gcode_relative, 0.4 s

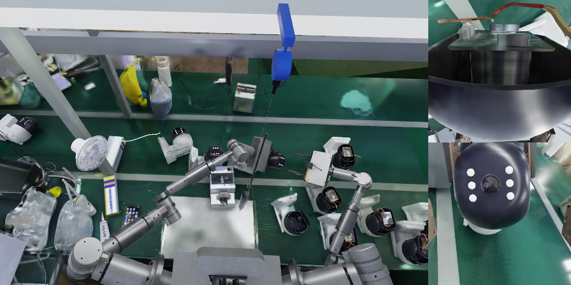R 524 -330 272, 44 80 -40, 86 -26 43, 78. L 552 -243 248, 17 -74 -65, 85 -23 47, 73. Camera -103 36 1376, 55 2 -83, 4 -100 1

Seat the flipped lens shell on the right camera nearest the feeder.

T1 G91 G1 X5.5 Y7.7 Z-6.1 A-0.7 B-1.9 C1.4 S78.0
T2 G91 G1 X-0.6 Y-0.5 Z-0.1 A0.0 B0.2 C0.0 S62.1
